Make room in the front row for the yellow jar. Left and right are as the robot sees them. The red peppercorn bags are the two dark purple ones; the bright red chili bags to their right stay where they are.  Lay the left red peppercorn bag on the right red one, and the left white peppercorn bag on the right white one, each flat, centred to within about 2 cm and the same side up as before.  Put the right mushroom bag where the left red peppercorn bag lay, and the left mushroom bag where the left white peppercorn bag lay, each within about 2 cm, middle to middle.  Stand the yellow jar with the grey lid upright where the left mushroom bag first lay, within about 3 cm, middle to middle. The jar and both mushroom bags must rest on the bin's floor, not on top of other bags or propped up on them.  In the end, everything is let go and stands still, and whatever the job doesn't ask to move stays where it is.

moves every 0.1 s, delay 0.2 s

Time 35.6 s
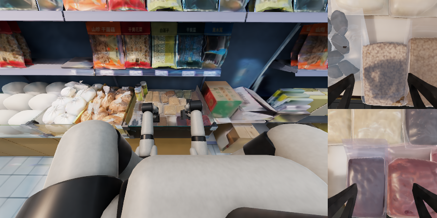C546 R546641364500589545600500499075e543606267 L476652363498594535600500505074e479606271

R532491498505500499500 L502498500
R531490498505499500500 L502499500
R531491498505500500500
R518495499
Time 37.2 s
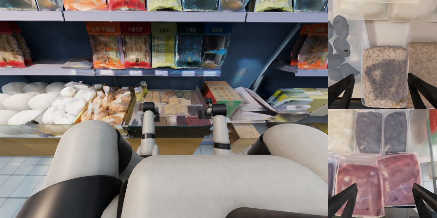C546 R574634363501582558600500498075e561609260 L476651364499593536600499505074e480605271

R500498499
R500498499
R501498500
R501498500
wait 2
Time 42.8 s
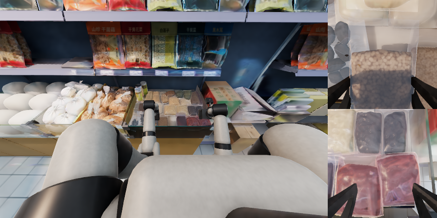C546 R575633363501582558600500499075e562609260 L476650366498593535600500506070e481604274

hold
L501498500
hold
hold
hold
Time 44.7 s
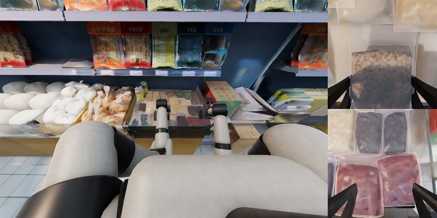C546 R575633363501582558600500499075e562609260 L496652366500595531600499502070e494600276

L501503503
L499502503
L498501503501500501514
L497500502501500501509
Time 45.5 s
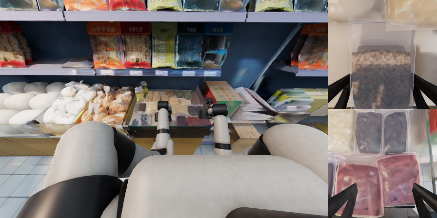C546 R575633363501582558600500499075e562609260 L498654366501595531600498501080e495600276

L498499501
hold
hold
hold
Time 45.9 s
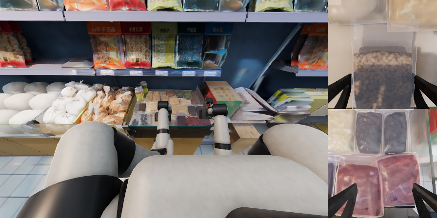C546 R575633363501582558600500499075e562609260 L498654367501595532600499501080e495600276

hold
L500476501506499500500
L500453501512499500500
L487465502507496500500
L469492502499491500500
L463503502496489500500
L469500504497491500500
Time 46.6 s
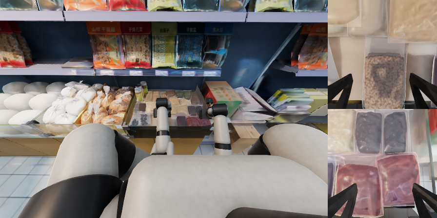C546 R575633362501582558600500498075e562609260 L494642369499591542600498506080e495601273

L470497507498491499500
L469496508498490499500
L470501507498492499500
L471503508499495499500
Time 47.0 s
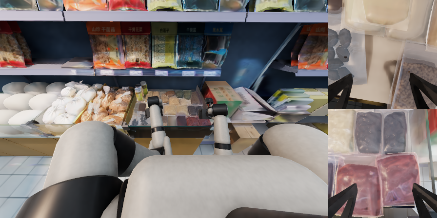C546 R575633363501582558600500499075e562609260 L478644370493593537598499521080e494600277

L472503508500496500500
L483501505e496494508
L489503504
L488505504
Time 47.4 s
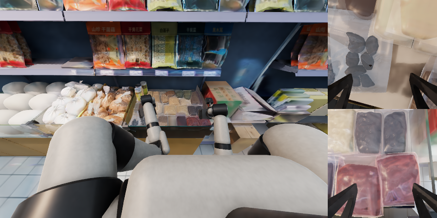C546 R575633363501582558600500499075e562609260 L466646372490593535596500529080e491597282

L487505504
L489504503
L493503503
L494502504
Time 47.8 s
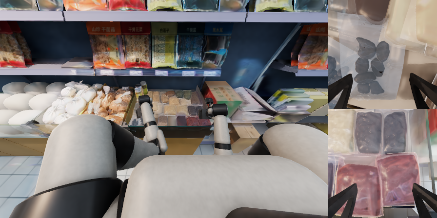C546 R575633363501582558600500499075e562609260 L461648373489593535596500530080e489597284

L494502503
L495502502
L496502502
L496502502
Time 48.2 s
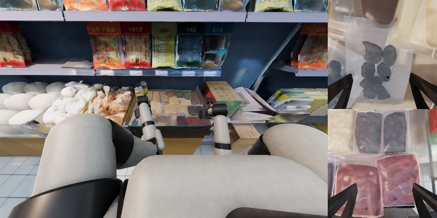C546 R575633363501582558600500499075e562609260 L458649374489593535596500529080e486596285

L498500502
hold
L502499502
L502500501
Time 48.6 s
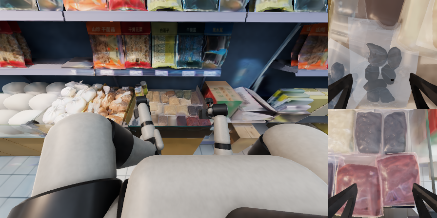C546 R575633363501582558600500499075e562609260 L456650374489593535596500529080e485596285

hold
hold
hold
L500502501498500499500
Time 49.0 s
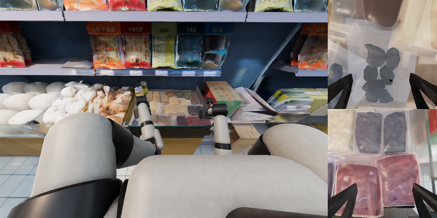C546 R575633363501582558600500499075e562609260 L456650375490593535596500529080e485596285

L500504503496501499500
L500503504497502499500
L500501504
L499504502498501500500
L499506500
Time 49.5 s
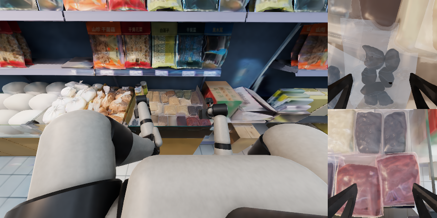C546 R575633363501582558600500499075e562609260 L457652376492594532596499528080e484594288

L500504502
L499504502
L500505500
L501505499
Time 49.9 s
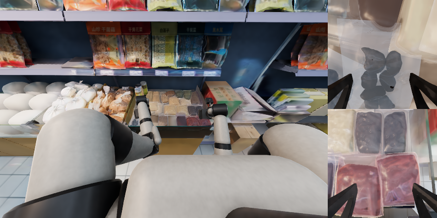C546 R575633363501582558600500499075e562609260 L456655376492595530596499527080e483593289

L501505500
L501505500
L501506499
L500506499
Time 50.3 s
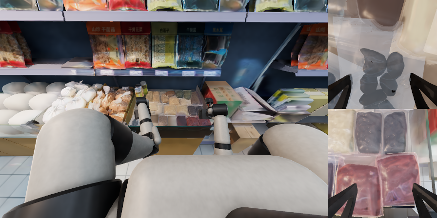C546 R575633363501582558600500499075e562609260 L456657376492595530596499527080e483593289

L500506498
L500505499
L501503500
hold
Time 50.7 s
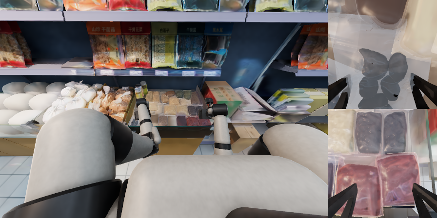C546 R575633363501582558600500499075e562609260 L456660376492595530596499527080e482593289

hold
hold
hold
hold
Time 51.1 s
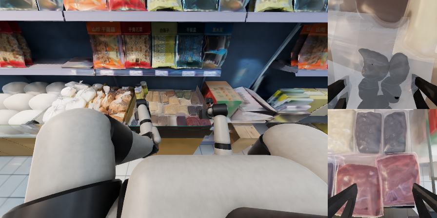C546 R575633363501582558600500499075e562609260 L456660376492595530596500527080e482593289

hold
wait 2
L500499500500500499495
L500499500500500500495
L499499499500500500495
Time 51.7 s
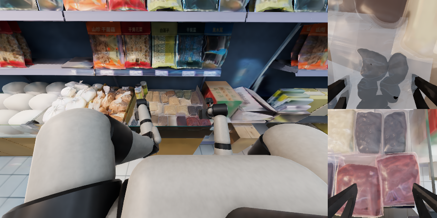C546 R575633363501582558600500499075e562609260 L456660376492595530596500527078e483593289

L499500499500500500495
L500499499500501500495
L500499500500500500495
L501499500500500500495
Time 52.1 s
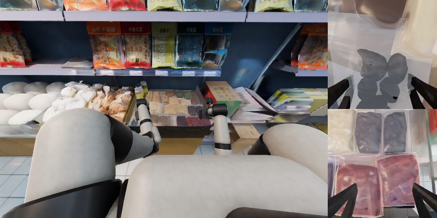C546 R575633363501582558600500499075e562609260 L456660376492595530596499527070e483593289

L500499500500500500495
L499499500500500500495
L499499500499500500495
L500499500500500500495
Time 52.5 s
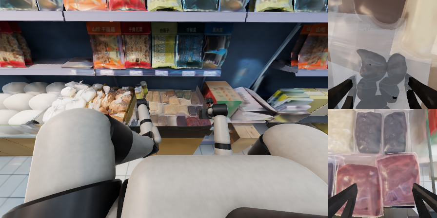C546 R575633363501582558600500499075e562609260 L456660376492595530596499527063e483593289

L500499499500500500495
L500499499500500500495
L500499500500500500508
L502475500502501500500
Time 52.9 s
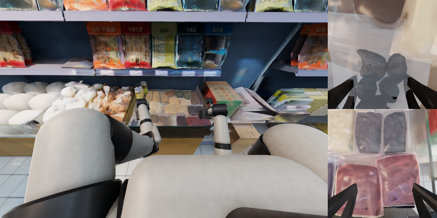C546 R575633363501582558600500499075e562609260 L456660376492595530596499527061e483593289

L503451501504501501500
L501464501503501501500
L498488501
L499502496
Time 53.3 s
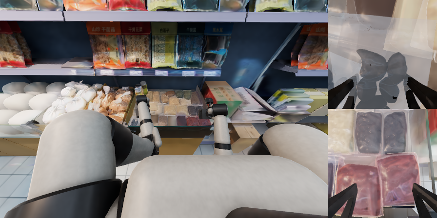C546 R575633363501582558600500499075e562609260 L458649377493594534597498526061e483595287

L499504495
L499501498
hold
hold
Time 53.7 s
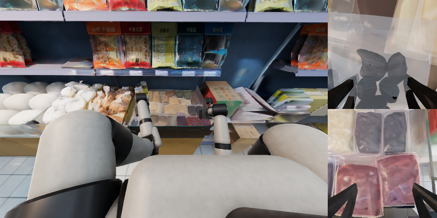C546 R575633363501582558600500499075e562609260 L457647377493594534597498526061e482595287

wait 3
L512494498502507501500
L523490497504515501500
L528489495504517501500
L523491493504516501500
L529494493502511501500
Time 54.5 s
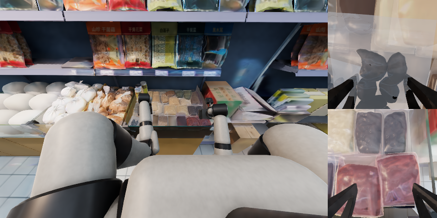C546 R575633363501582558600500499075e562609260 L464645376496593537599499512061e480598283

L533498493501505500500
L534498494500503500500
L535497496
L534497495
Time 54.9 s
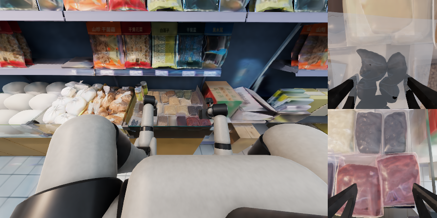C546 R575633363501582558600500499075e562609260 L476645373501592539600500498061e478601278

L538497496
L527498497
L525498498500499499500
L530498498
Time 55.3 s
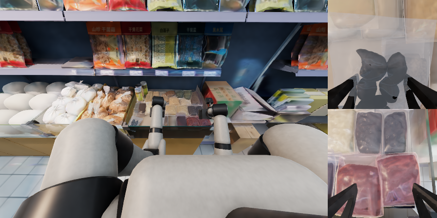C546 R575633363501582558600500499075e562609260 L489645370501592539600500497061e487601276

L541497497
L527497498
L524498498
L530498497500499501500
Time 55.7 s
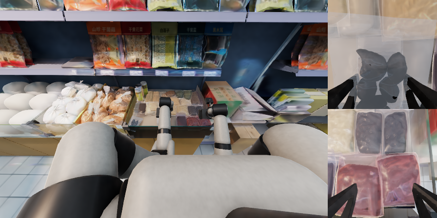C546 R575633362501582558600500498075e562609260 L501644368502592538600500497061e496600275

L541497496
L527497499
L514506500
L510514500
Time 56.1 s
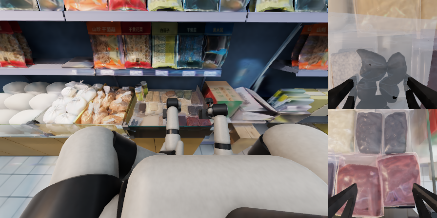C546 R575633362501582558600500498075e562609260 L512645366501593538600500497061e504598273

L507519499
L501518501
L498514502
L500510502
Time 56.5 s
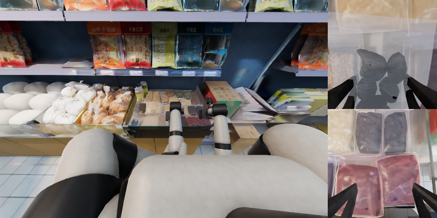C546 R575633363501582558600500499075e562609260 L516651366501593538600500497061e506597272

L499508502
L499507502
L499506502
L499506502
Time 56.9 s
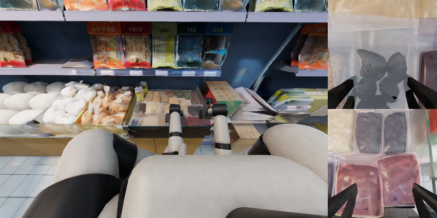C546 R575633363501582558600500499075e562609260 L516656366501593538600500497061e506598272

L499506502
L499503502
L498503501
L499503501
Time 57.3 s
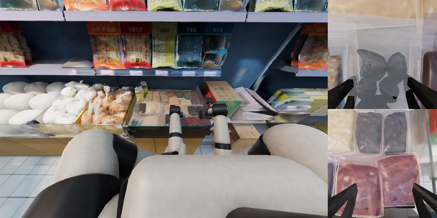C546 R575633363501582558600500499075e562609260 L516659366501593538600500497061e506598272

L499502501500499499514
L499500502500499499506
L498499501
hold
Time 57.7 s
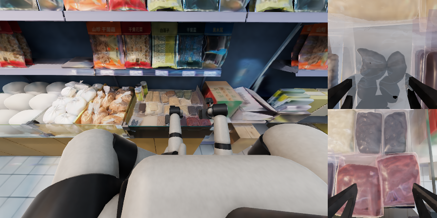C546 R575633363501582558600500499075e562609260 L516660366501593538600500497068e506598272

L500498502
L500499501
L500498501
L500498501
L501498501
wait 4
L500482500501500500500
L500466500502500500500
L501457500503501501500
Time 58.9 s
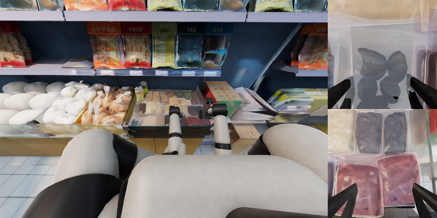C546 R575633363501582558600500499075e562609260 L516660366501593537600500498067e506598272

L499458499
L483476497500501502505
L468493497500501504505
L462502495499501505500
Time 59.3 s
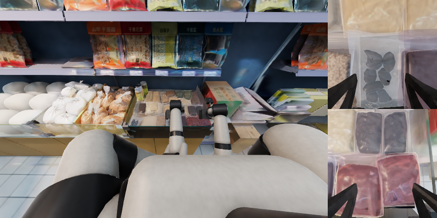C546 R575633362501582558600500498075e562609260 L516644366502591541600499497068e506598271

L463503495499501504500
L462501496499501504500
L462499497499501504500
L463499497499502504500
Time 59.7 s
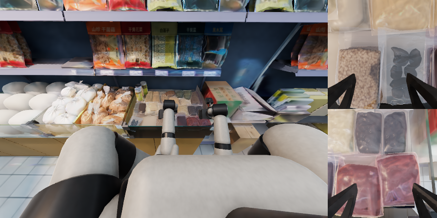C546 R575633363501582558600500499075e562609260 L502644365498591541600504496071e497602271

L462499497499502504500
L462499496499501505500
L462499496499501505500
L463499496499501504500
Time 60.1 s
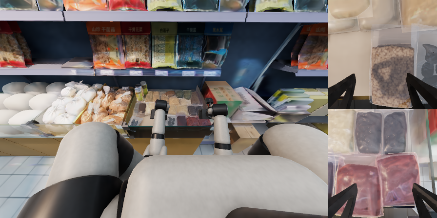C546 R575633363501582558600500499075e562609260 L488644365495591541600508495071e485605271

L461498497499501504500
L462500496498501503500
L460501496498500504500
L460501496499500504500
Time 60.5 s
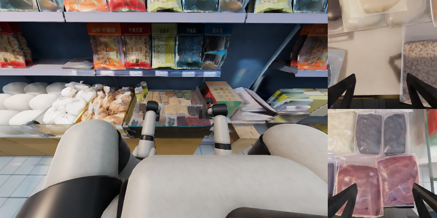C545 R575633364500581558600500500075e563608261 L475645365492591541599511494071e474605270

L463503497
L464505497
L465504498
L479503498
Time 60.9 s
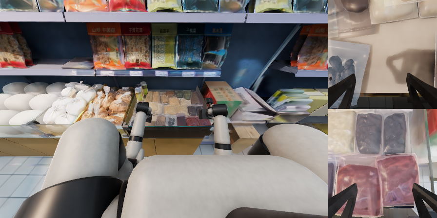C545 R575633364500581558600500500075e563608261 L460647363490591540599514494071e464605269

L483502499
L484502499
L481503498
L485503498
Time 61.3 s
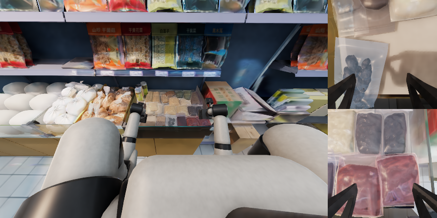C545 R575633364500581558600500500075e563608261 L451648363490591541599514494071e458604267

L489502499
L490501499
L491501499
L491501499
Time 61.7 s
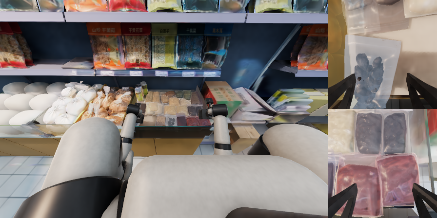C545 R575633364500581558600500500075e563608261 L446649363489591541599515494071e454603266

L490501499
L492500499
L495500499
L497499500
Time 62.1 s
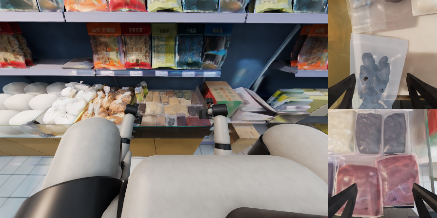C545 R575633364500581558600500500075e563608261 L443650363489591541599515494071e453603266

hold
hold
hold
hold
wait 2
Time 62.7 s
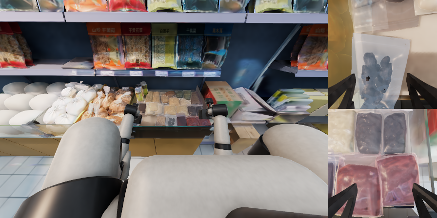C545 R575633364500581558600500500075e563608261 L442650363489591541599515494071e452603266

hold
L498502499498499502500
L496504498497498503500
L497502499498498503500
L497502498497498503500
L497503498497497504500
